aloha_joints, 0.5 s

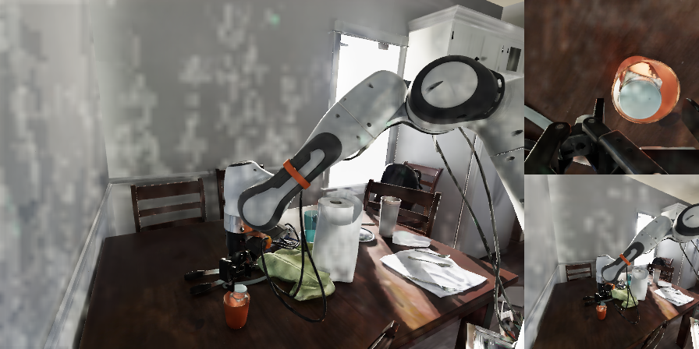R joints -11 29 22 -110 -15 138 15, 620 98 129, -1 0 -100, -8 100 0, 73. Camera 185 571 588, 60 -77 -22, -79 -62 3
[-0.197, 0.514, 0.375, -1.915, -0.267, 2.401, 0.260, 0.83]

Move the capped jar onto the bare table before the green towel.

[-0.194, 0.531, 0.368, -1.920, -0.276, 2.424, 0.265, 0.82]
